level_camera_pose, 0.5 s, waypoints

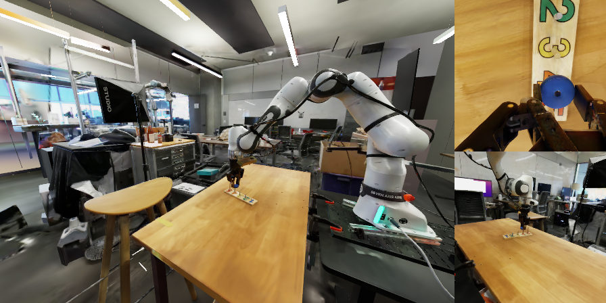R 52 375 828, 1 100 -2, -71 -1 -70, 38. Camera 442, 0 20 98, 100 -1 0
R513594457501600498429499430038

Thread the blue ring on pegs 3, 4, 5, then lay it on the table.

R512594458500600500429500430000
